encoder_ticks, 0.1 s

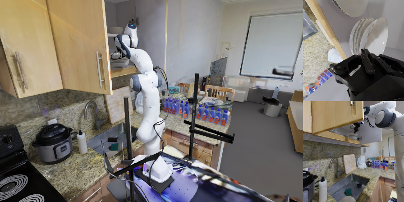R joints 10 -1 -33 -63 4 111 85, 603 -236 779, 70 -23 -67, 65 -19 74, 6. Camera -667 680 883, 66 -67 -34, -71 -70 0
2157,2036,1676,1328,2094,3315,3019,6

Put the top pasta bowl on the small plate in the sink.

2170,2004,1691,1295,2063,3355,3044,0
